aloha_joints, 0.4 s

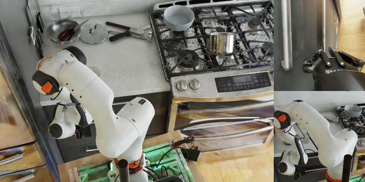R joints 35 62 -5 -117 -111 145 68, 436 128 -204, 50 -40 -77, -80 13 -59, 27. Camera -626 161 1381, 59 -19 -78, -30 -95 0
[0.607, 1.073, -0.095, -2.042, -1.938, 2.532, 1.188, 0.30]

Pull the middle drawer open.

[0.610, 1.060, -0.094, -2.053, -1.934, 2.530, 1.179, 0.29]
